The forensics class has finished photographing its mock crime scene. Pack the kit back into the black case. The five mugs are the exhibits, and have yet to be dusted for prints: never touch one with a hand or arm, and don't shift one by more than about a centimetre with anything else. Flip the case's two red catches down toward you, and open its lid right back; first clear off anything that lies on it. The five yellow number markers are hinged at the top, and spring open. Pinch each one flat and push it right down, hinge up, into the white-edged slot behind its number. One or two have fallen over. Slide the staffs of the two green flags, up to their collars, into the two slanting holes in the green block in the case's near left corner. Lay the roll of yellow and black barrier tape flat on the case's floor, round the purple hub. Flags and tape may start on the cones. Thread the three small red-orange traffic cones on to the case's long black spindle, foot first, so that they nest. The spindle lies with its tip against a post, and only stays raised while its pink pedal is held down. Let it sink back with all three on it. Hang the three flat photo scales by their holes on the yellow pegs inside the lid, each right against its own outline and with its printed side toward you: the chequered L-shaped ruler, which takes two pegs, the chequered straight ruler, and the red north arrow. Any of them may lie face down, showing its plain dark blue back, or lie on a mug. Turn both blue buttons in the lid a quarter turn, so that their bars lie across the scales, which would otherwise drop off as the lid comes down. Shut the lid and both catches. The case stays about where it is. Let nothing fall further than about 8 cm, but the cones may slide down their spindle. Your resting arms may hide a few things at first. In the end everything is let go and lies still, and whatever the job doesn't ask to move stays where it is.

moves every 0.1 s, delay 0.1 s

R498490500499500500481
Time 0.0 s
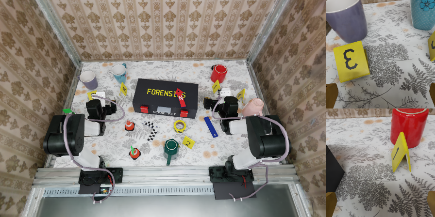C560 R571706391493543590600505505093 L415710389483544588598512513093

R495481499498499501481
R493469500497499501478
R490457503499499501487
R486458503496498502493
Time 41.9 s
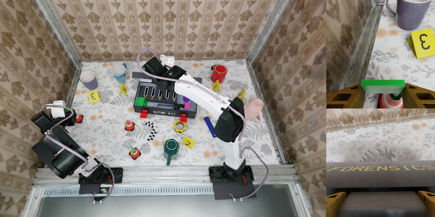C560 R504667399509566575599502487070 L376702368487550586599500515035

R503476536511500500500
R503478535510500500500
R503479534510499500500
R503481533509499500500
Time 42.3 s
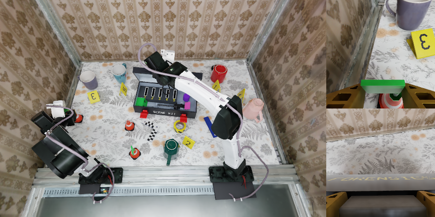C560 R505665406510562578599501486070 L376702368487550586599501515035

R503482533509499501500
R503483533508499501500
R502484533508499501500
R502485532508499501500
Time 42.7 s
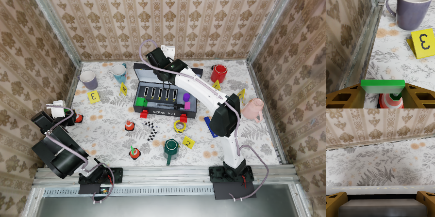C560 R506663412511558581599500486070 L376702368487550586599501515035

R502487531508499501500
R502487530508499502500
R502488530507499502500
R502489530507499502500
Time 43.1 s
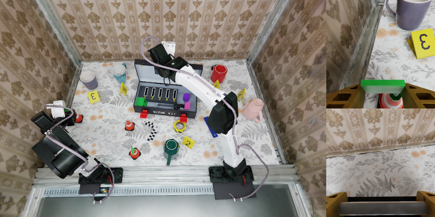C560 R507663419511555583599500487070 L376702368487550586599501515035

R502490530507499502500
R502491528507499502500
R501491522506499502500
R500491520506499502500
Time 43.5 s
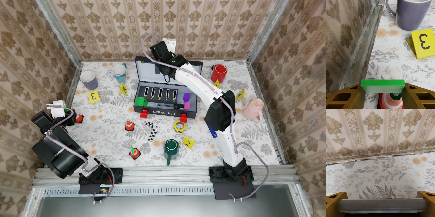C560 R507663425511552584599500487070 L376702368487550586599501515035

R500491519506499502500
R500491519506499502500
R500491519505499502500
R500491518505499502500
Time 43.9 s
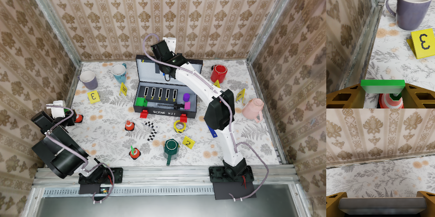C560 R508664428511551585599500487070 L376702368487550586599501515035

R500492518505499502500
R500491515505499502500
R499491513505499502500
R499490511504499502500
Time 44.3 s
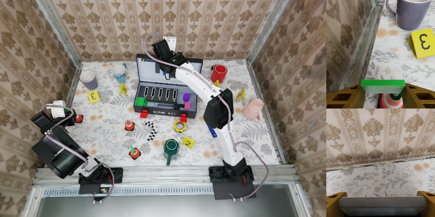C560 R508664430511550586599500487070 L376702368487550586599501515035

R499490510504499502500
R499490509504499502500
R499490508504499502500
R499490507504499502500
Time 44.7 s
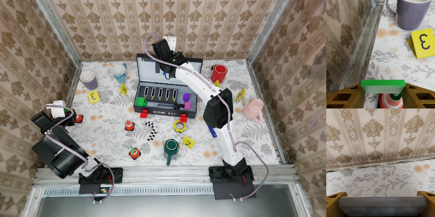C560 R508665431511549586599500487070 L376702368487550586599501515035

R498489505503499502500
R498489504503499502500
R498489502503499502500
R498488500503500502500
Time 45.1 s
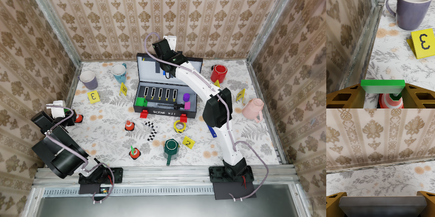C560 R508665433511549586599500487070 L376702368487550586599501515035

R498488499503500502500
R498488500503500502500
R498489500503500502500
R498489500503500502500
R498489500503500502500
R498489500502500502500
R498489500502500502500
R498489500502500502500
R499490500503500502500
R500490500503500502500
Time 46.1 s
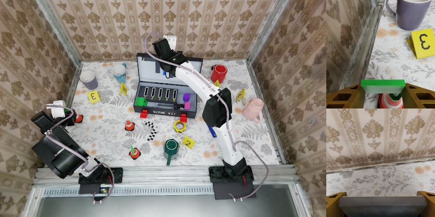C560 R508665433511549586599500487070 L376702368487550586599501515035

R501493500502500501500 L500489500
R501496500501500501500 L500479500
R501498500 L500468500
R500499500500500500500 L499459502
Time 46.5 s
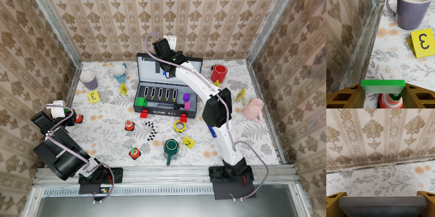C560 R508665433511549586599500487070 L377699367486550585599501516035

R500499500500500500518 L498455503
R500499500500500500518 L500457502
R501506498498500499511 L504463501498502497490
R504523494493500496500 L508468501497503497490
